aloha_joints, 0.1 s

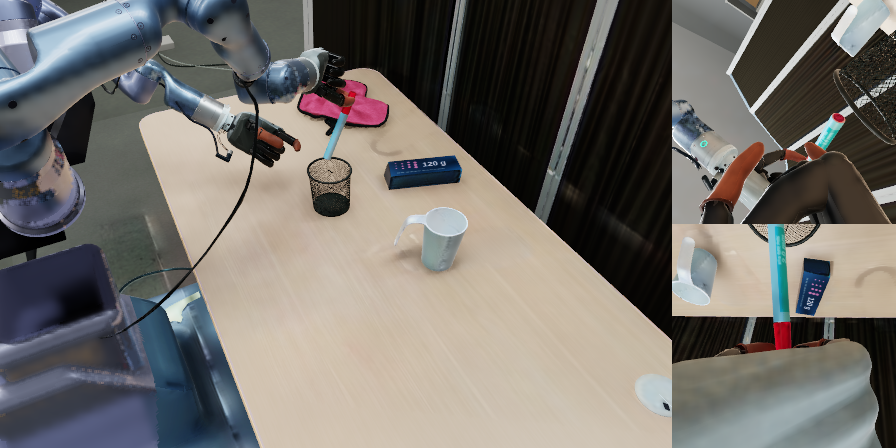R joints 109 -96 -12 -60 -39 31 -70, 536 122 242, 64 -25 -73, 21 97 -14, 15, tips -5 101 109, -18 116 140, -21 86 87, -36 86 75, -51 88 65. L joints -9 -103 -49 -85 21 6 4, 410 144 155, 48 -80 38, 78 19 -60, 36, tips 26 90 117, 47 122 137, 40 78 84, 51 81 67, 66 79 55. Camera 107 -793 812, 30 69 -66, 92 -40 0
[-0.154, -1.799, -0.848, -1.485, 0.365, 0.111, 0.065, 0.34, 0.026, 0.090, 0.117, 0.047, 0.122, 0.137, 0.040, 0.078, 0.084, 0.051, 0.081, 0.067, 0.066, 0.079, 0.055, 1.901, -1.669, -0.203, -1.051, -0.673, 0.535, -1.228, 0.15, -0.005, 0.101, 0.109, -0.018, 0.116, 0.140, -0.021, 0.086, 0.087, -0.036, 0.086, 0.075, -0.051, 0.088, 0.065]

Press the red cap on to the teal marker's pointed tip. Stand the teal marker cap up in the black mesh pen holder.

[-0.138, -1.780, -0.850, -1.496, 0.365, 0.094, 0.065, 0.40, 0.026, 0.091, 0.116, 0.047, 0.122, 0.137, 0.040, 0.078, 0.084, 0.051, 0.081, 0.067, 0.066, 0.079, 0.055, 1.886, -1.712, -0.212, -0.995, -0.701, 0.550, -1.235, 0.00, -0.005, 0.101, 0.109, -0.018, 0.116, 0.140, -0.021, 0.086, 0.087, -0.036, 0.086, 0.075, -0.051, 0.088, 0.065]
